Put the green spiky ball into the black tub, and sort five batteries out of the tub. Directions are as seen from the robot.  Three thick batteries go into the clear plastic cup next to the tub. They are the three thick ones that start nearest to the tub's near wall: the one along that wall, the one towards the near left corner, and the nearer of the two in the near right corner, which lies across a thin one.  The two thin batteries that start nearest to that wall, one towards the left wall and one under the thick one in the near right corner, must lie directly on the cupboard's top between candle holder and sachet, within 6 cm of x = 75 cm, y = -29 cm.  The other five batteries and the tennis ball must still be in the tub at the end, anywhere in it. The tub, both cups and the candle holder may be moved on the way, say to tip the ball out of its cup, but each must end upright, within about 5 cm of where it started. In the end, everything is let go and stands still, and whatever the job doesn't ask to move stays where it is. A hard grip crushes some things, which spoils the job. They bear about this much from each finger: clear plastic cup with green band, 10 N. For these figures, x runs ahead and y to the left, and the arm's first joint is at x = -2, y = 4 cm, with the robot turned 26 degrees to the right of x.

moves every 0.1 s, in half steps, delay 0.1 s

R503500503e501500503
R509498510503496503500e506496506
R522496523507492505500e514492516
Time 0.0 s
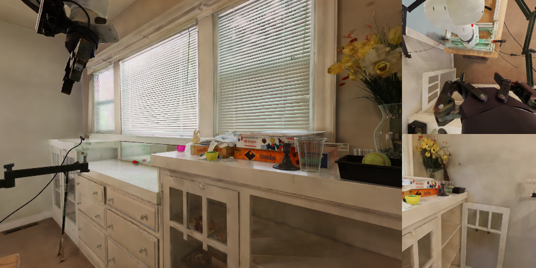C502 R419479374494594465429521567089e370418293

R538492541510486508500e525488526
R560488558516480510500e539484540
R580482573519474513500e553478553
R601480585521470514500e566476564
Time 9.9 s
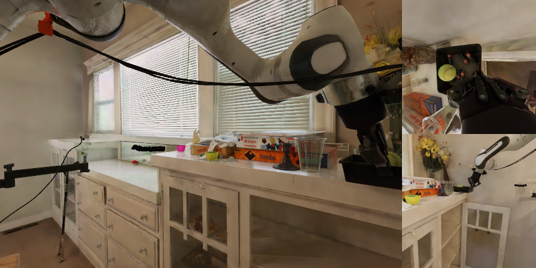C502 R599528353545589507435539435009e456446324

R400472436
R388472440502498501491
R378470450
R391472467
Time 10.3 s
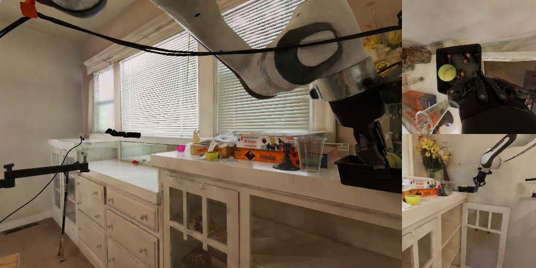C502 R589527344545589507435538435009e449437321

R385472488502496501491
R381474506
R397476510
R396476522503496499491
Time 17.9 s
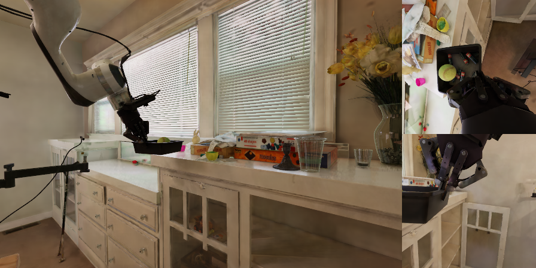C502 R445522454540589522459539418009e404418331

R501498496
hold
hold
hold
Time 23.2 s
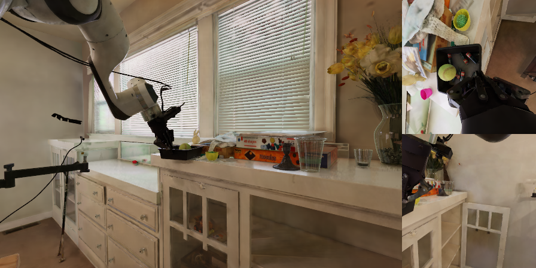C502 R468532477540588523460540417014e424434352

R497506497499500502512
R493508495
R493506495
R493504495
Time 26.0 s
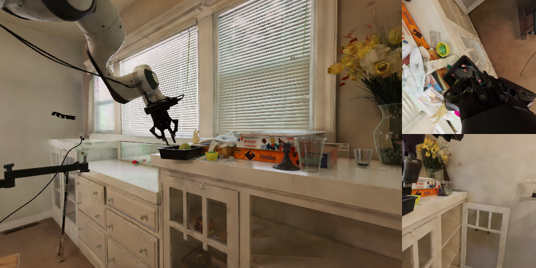C502 R467521474533594510410535473030e421432352

R520502516510562512500
R520502516510562514500
R520502516510560514500
R520502516510560514500
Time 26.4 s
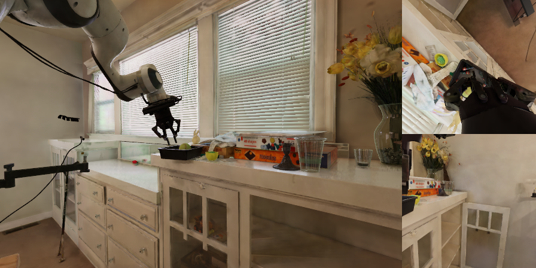C502 R469521474528596507404528504030e422435355

R521502514510560514500
R519504513508560513500
R519504513508560513500
R519504513508560513500
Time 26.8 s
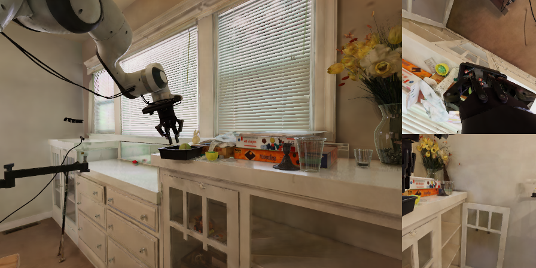C502 R471521475522597505407519531030e423437357

R519502513508562513500
R519502513508562513500
R519502513508560513500
R519502513508560513500
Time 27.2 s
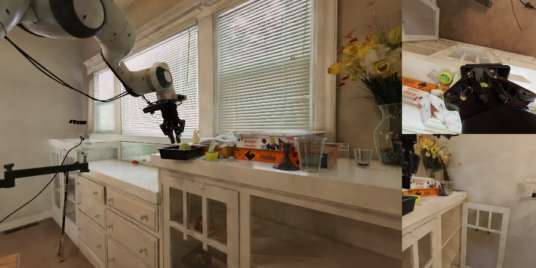C502 R472520476516599505418510557030e424439358

R517504511508560513500
R517504511508560513500
R517504511508560513500
R517504511508560513500
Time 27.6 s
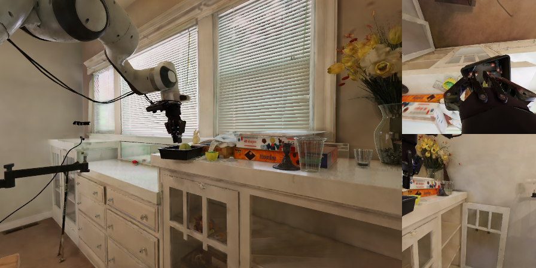C502 R474520477511599507436501577030e425440359

R518502509508560513500
R522508510506554513500
R528512512505548510500
R531518513504534508500
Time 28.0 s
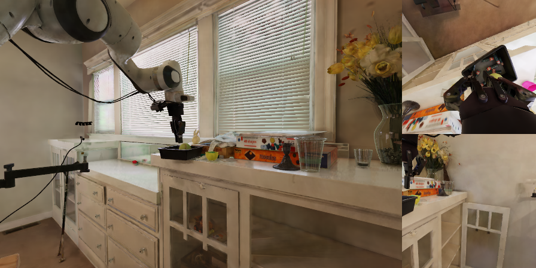C502 R476520477506599510458494590030e427441360

R531520515501522504500
R529520515499514502500
R526520516499512502500
R525518513499510502500
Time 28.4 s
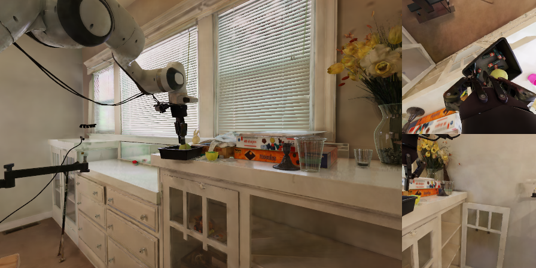C502 R479522478505599511464492593030e428444361

R525518513499510502500
R526516511499508502500
R520512509497508501500
R515510505497508501500
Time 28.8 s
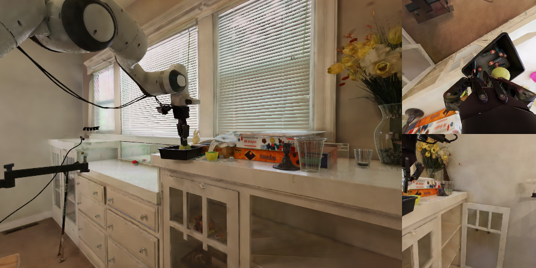C502 R481524479505599511465491593030e429445362

R511508504497506501500
R510506502497506501500
R508506501497506501500
R508506501497506501500
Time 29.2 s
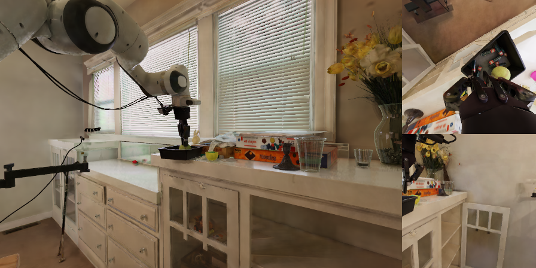C502 R482524480505599511466491593030e429447363

R508506501497506501500
R506504502
R501502503
hold
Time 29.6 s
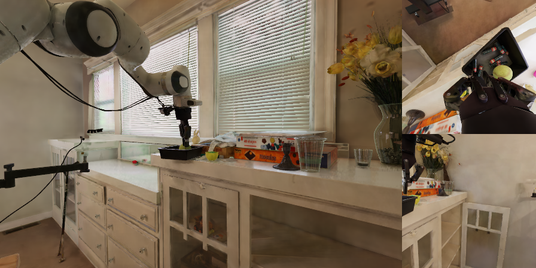C502 R483525479504599510468492594030e430448363

hold
hold
hold
hold
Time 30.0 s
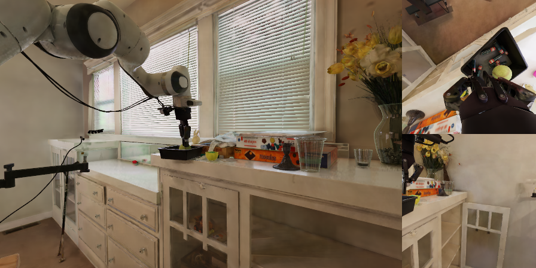C502 R483525480505599510468492595030e430448364

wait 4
R499500497500498500490
R499500497498498499490
R498512495497498501492
R496522494
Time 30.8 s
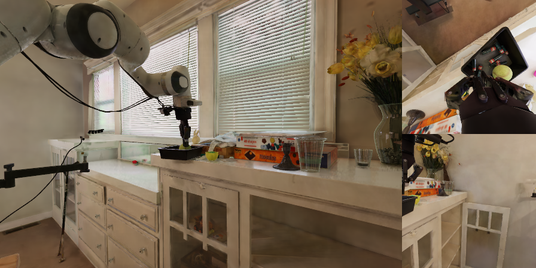C502 R483525480504599509468492595020e430448364

R498536493495498502500
R498544493495498502500
R500544494
R499538496497498503500
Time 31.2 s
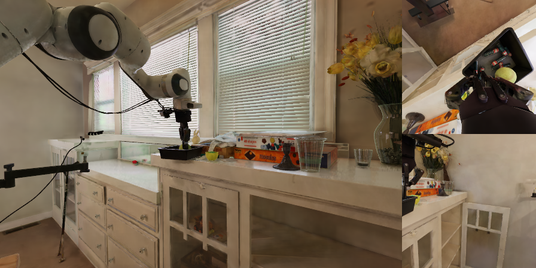C502 R482529478503600507468494595020e430449365

R499532497
R499526497497498501500
R500520500
R500520500
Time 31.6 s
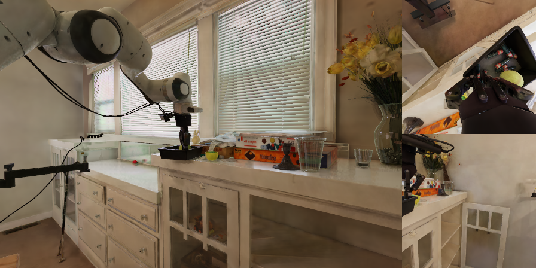C502 R482533478502600505469495595020e431451365

R498522499499498502500
R500518500
R500516500
R500514500
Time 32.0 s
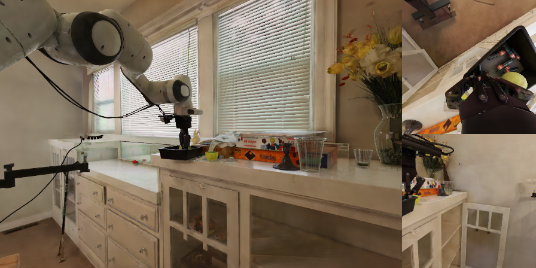C502 R482535477501600505469496595020e431452366

R499512502
R499510502
R499508502
R499508502
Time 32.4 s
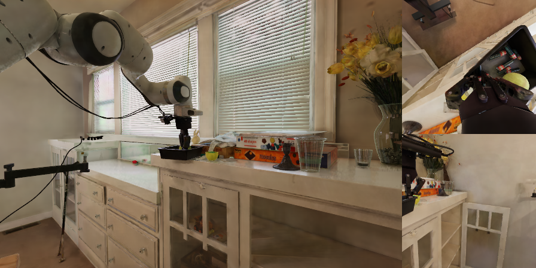C502 R482536477501600504469496595020e431452366

R501506503
R501506503
R501506503
R501504504
R501502503
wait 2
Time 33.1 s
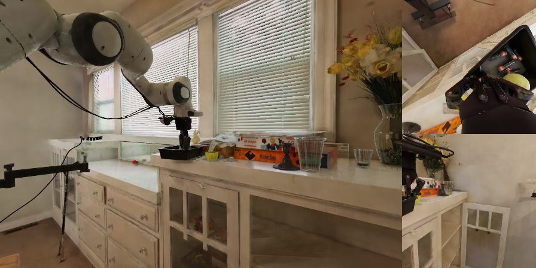C502 R482537478501600505468496595020e431452366

R500498500498498499480
R500498500498498499480
R500498500498500499483
R500498500498500499487
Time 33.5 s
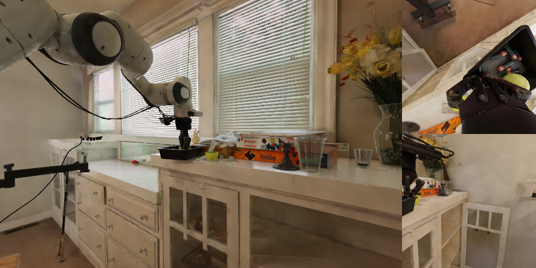C502 R482537478501600505467496594013e431452366

R500498500498500499487
R500498500498500499487
hold
hold
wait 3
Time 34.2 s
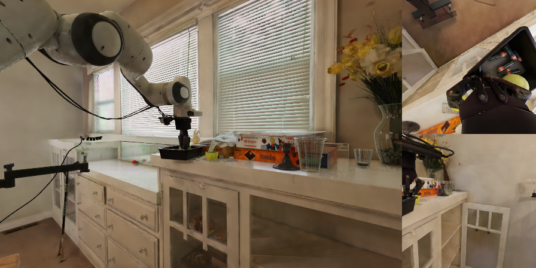C502 R481536478501600504467496594013e431452366

R504502501
R504504501
R502504501
hold
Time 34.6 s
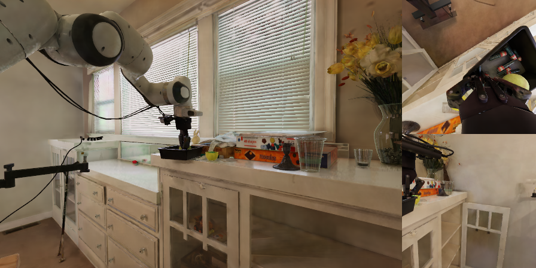C502 R482536478501600504467496594013e431452366

hold
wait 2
R501470503
R500442506
R504410506
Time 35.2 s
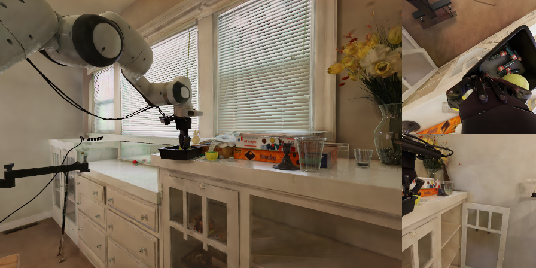C502 R482534478501600504467496594013e431452366

R509390503
R531404484501498496490
R553426466503498492490
R558454457503498492490
